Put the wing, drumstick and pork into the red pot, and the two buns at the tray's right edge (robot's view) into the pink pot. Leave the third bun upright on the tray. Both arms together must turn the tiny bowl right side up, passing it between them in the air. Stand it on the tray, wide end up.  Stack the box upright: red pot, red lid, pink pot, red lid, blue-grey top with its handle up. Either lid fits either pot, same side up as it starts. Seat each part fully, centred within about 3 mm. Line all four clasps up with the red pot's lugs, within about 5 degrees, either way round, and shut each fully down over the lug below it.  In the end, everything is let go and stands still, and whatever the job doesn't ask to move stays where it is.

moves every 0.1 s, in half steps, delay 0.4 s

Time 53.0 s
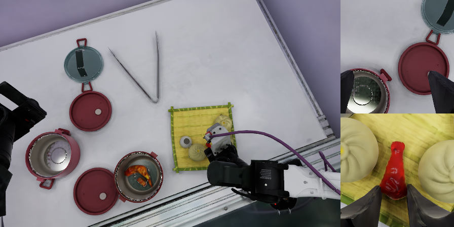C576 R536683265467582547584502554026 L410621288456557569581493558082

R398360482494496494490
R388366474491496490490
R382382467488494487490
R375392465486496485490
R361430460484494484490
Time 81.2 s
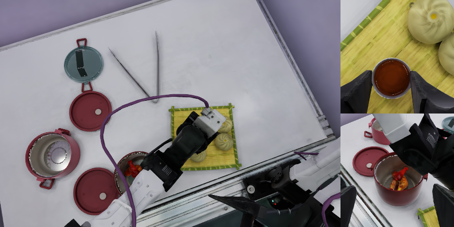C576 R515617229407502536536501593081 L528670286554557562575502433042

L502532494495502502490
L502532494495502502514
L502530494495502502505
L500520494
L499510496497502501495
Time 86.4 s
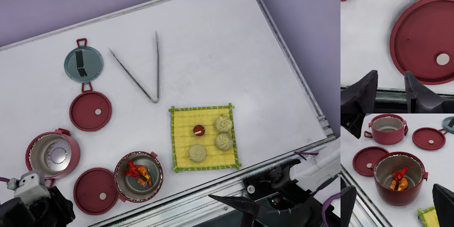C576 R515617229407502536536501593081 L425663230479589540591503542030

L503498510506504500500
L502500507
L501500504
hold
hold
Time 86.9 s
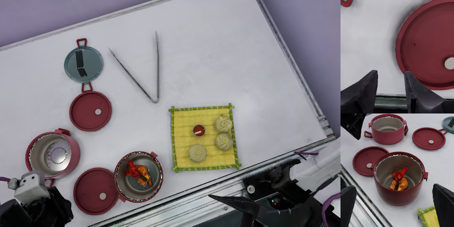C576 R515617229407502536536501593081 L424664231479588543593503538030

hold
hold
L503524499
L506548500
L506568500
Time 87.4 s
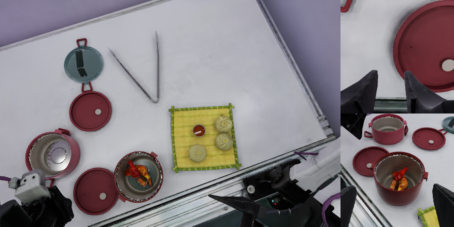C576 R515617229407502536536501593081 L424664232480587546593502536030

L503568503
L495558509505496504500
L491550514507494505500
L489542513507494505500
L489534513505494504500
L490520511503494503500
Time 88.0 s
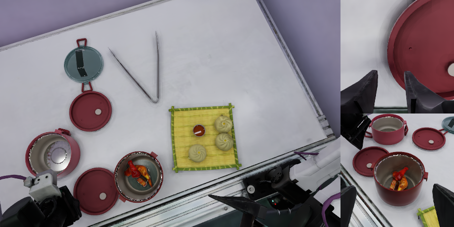C576 R515617229407502536536501593081 L426674230483589543594502534030

L490508509503494503500
L491500507503494503500
L492500504501494503500
L494500500499494502500
L496502499499494502500
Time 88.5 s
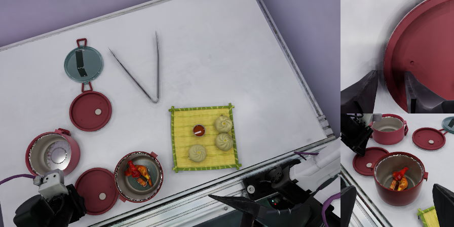C576 R515617229407502536536501593081 L426683231482588545594502534030

L497502497497494501500
L499502497
hold
hold
hold
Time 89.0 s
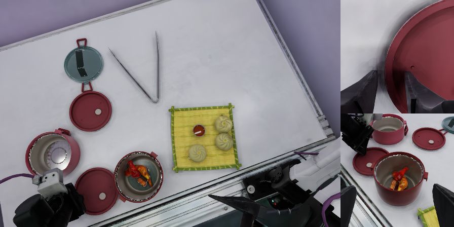C576 R515617229407502536536501593081 L425683232481587546594502535030

hold
hold
L500498500500500500470
L500498500500500500470
L500498500500500500481
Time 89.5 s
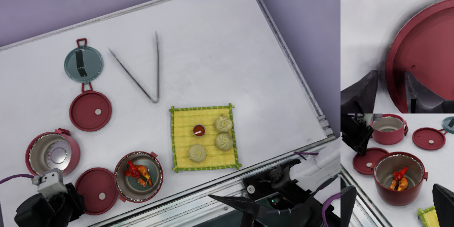C576 R515617229407502536536501593081 L425683232480587545593502537030

L501500498500502500492
L501500498500502500493
L501500498500502500493
hold
hold
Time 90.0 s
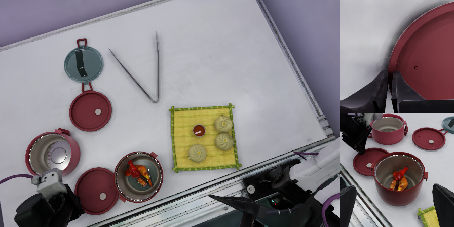C576 R515617229407502536536501593081 L425683232480587545593502537009

hold
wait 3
L501502496
L501502496
L501502496
L501502496
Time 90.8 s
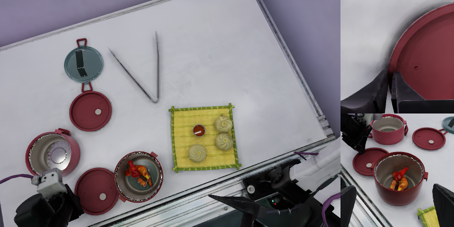C576 R515617229407502536536501593081 L425683232480587546593503537009

L501502496
L503502497
L503502497
L492464493
L481424489
L470384488
L465358496
L471352498505506498494
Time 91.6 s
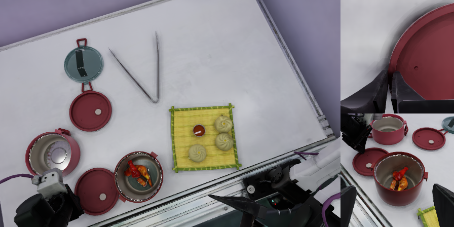C576 R515617229407502536536501593081 L425682232480587546593503536008

L477358494502508494494
L499358502498516493494
L519352511500522494494
L558350533502536494494
L589354548503546492494
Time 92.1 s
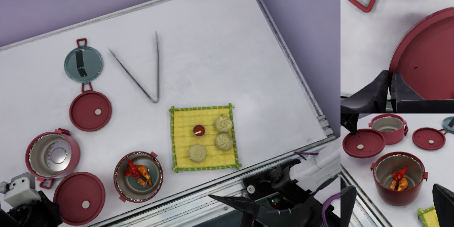C576 R515617229407502536536501593081 L417661230476586544592505540008

L627408568501560492494
L642460577496562492494
L645526582496560494494
L634554589499554496494
L625574603508550496494
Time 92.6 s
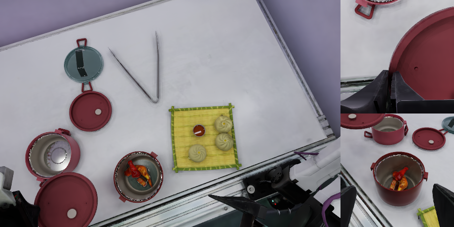C576 R515617229407502536536501593081 L424632235487586549598505517008

L624582613515550495494
L599580604521538495494
L578574593524526491494
L545538571527512490494
L530506559525506490494
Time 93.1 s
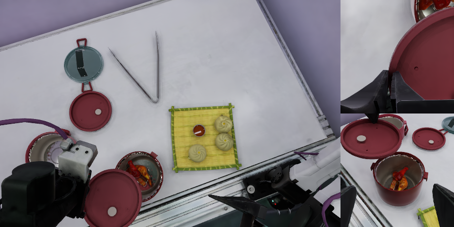C576 R515617229407502536536501593081 L453641246512592538594501467008

L523486548522502491494
L520484539518502491494
L517486531513500492494
L516488527512500491494
L515490524511500493494
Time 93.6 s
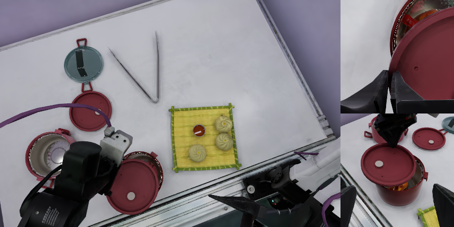C576 R515617229407502536536501593081 L462654254517591538589502454008

L513492517506500494494
L509494510504500495494
L505496504
L502496501
hold
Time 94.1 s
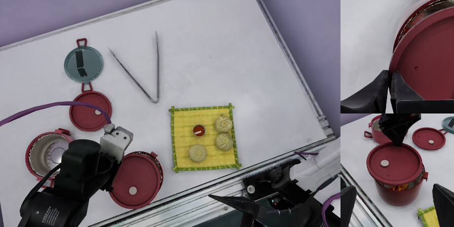C576 R515617229407502536536501593081 L464653258520588543588503453008

hold
hold
L499506502
L502514505501498496494
L504524506502500494494
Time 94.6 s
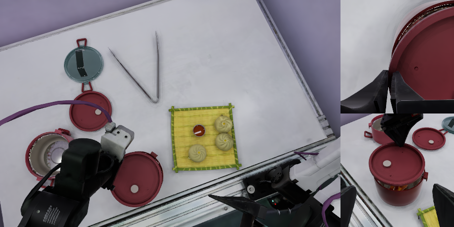C576 R515617229407502536536501593081 L465653259521587543588502453008

L506532506503500492494
L504530501
L501520503
L499510504
L496510501
L495512496
L493512495
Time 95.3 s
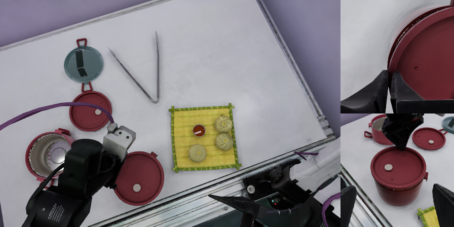C576 R515617229407502536536501593081 L466655260525586544588500452008

L496512494
L497508497
hold
hold
hold
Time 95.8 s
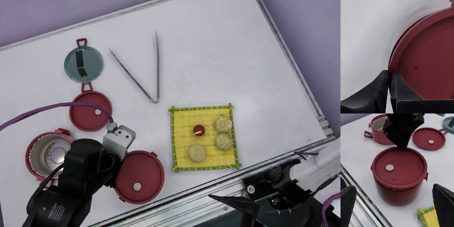C576 R515617229407502536536501593081 L466656260525586545588500452008

hold
L498506499497500501494
L497512501
L496514501
L497516501
L500514500
L501510503
L501506503
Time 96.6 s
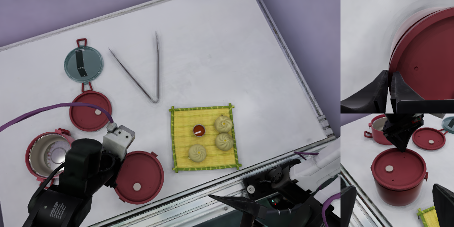C576 R515617229407502536536501593081 L466658260525586544588499452008

hold
hold
L500500500500500500514
L500500500500500500512
L501500498498500499510
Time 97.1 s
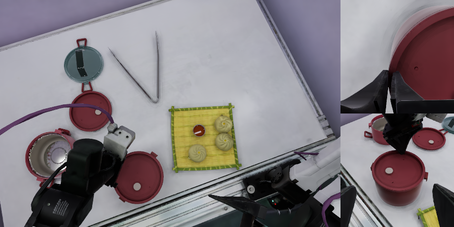C576 R515617229407502536536501593081 L465660260524587544588499453008

hold
hold
hold
hold
hold
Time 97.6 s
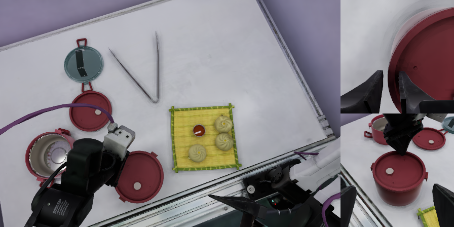C576 R515617229407502536536501593081 L466660260525586544588499453019

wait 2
L494472498
L492446499
L451434506500484500500
L413432514502470501500
L367450511499456504509
L349458509498452506509
L346462510498452506511
L347468514499454504505
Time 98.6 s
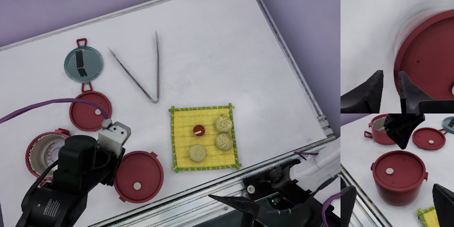C576 R515617229407502536536501593081 L462654262523586545591498458019

L346482516497454503509
L345490518497454503506
L347496521499454504509
L345496524500452506505
L366496525502460507506
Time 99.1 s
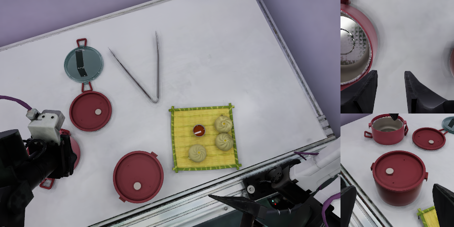C576 R515617229407502536536501593081 L430647265503587549600499496032

L380494528503464510500
L424490522505476510500
L455486518506486508500
L478482514506494508500
L485482512506496508500
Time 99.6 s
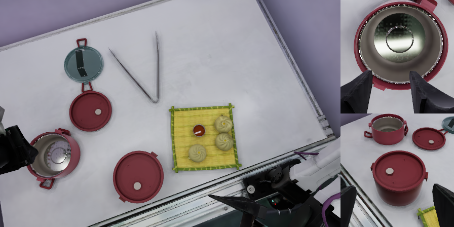C576 R515617229407502536536501593081 L400650267488589543596499528043

L485482512506496508500
L486484510506496508500
L488486511506498508500
L491488507504500506500
L496490505
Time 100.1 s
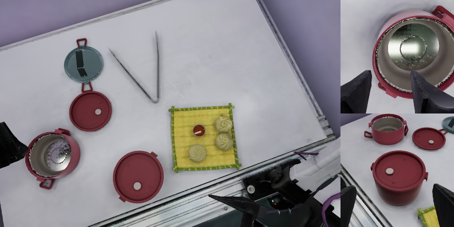C576 R515617229407502536536501593081 L394650268485589542594500535044

L499492502
L500496500
hold
hold
L497518478
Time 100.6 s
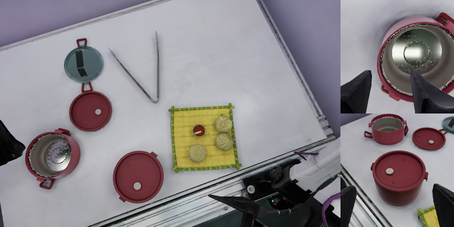C576 R515617229407502536536501593081 L393649270481588544593502536044

L490540456
L489558441500500500500
L490570437
L497566465
L502562488503508499500
L504568501504508499500
L505580504503508499500
